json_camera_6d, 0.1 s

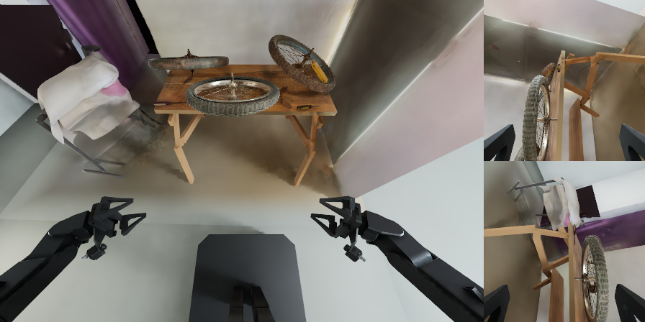R 237 150 471, -90 -28 33, -1 -74 -67, 84. L -332 152 480, 90 -30 30, 2 73 68, 84. Base. Camera 619, 0 -50 -87
{"right": {"position": [0.237, 0.150, 0.471], "rotation": [-0.431, 0.608, -0.667, -0.010, -0.742, -0.670], "gripper": 0.084}, "left": {"position": [-0.332, 0.152, 0.480], "rotation": [0.426, 0.609, -0.668, 0.019, 0.733, 0.680], "gripper": 0.084}, "base": [0.000, 0.000, 0.000]}

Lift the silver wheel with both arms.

{"right": {"position": [0.237, 0.150, 0.471], "rotation": [-0.431, 0.608, -0.667, -0.010, -0.742, -0.670], "gripper": 0.085}, "left": {"position": [-0.332, 0.152, 0.480], "rotation": [0.426, 0.611, -0.667, 0.019, 0.732, 0.681], "gripper": 0.084}, "base": [0.010, 0.000, 0.000]}
